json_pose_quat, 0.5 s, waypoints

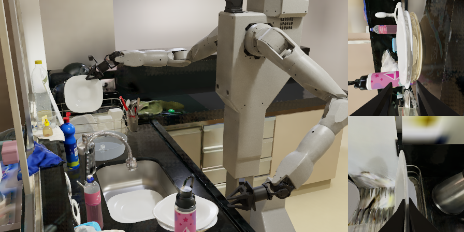R 778 -537 474, 85 -2 -53, -1 -100 2, 5. L 367 590 223, 98 -10 -16, -16 1 -99, 35. Base. Camera 951 1693 1025, -29 -89 -34, -95 31 0
{"right": {"position": [0.778, -0.537, 0.474], "rotation": [0.013, 0.874, 0.001, 0.486], "gripper": 0.005}, "left": {"position": [0.367, 0.590, 0.223], "rotation": [0.430, -0.514, 0.564, -0.483], "gripper": 0.035}, "base": [0.000, 0.000, 0.000]}

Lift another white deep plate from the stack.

{"right": {"position": [0.781, -0.542, 0.479], "rotation": [0.020, 0.870, 0.000, 0.493], "gripper": 0.000}, "left": {"position": [0.381, 0.591, 0.228], "rotation": [0.433, -0.509, 0.565, -0.484]}}
